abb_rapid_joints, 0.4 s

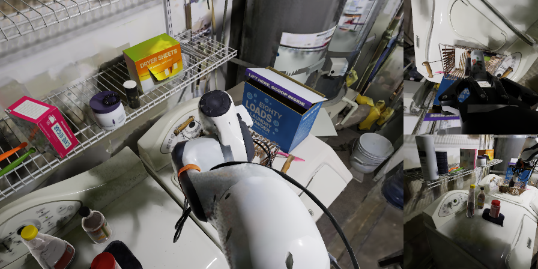R joints -30 1 -10 -121 -15 145 36, 482 -424 238, 19 -35 -92, 90 44 1, 42. Camera 138 -9 908, 48 -45 -75, -68 -73 0
MoveAbsJ [-30.0,1.1,-9.6,-121.2,-15.1,145.1,35.9], vmax, fine, tool0;
g_MoveTo 42.2;

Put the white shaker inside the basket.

MoveAbsJ [-31.1,2.3,-11.2,-124.0,-21.3,150.1,42.7], vmax, fine, tool0;
g_MoveTo 2.4;
